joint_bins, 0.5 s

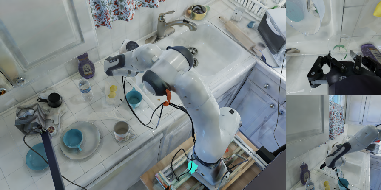R joints 16 41 -13 -105 42 179 -28, 758 -10 288, 54 -4 -84, 9 100 1, 78. Camera -115 473 1461, 42 -33 -85, -61 -79 0

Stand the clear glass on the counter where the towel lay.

172 93 64 104 94 49 169 229
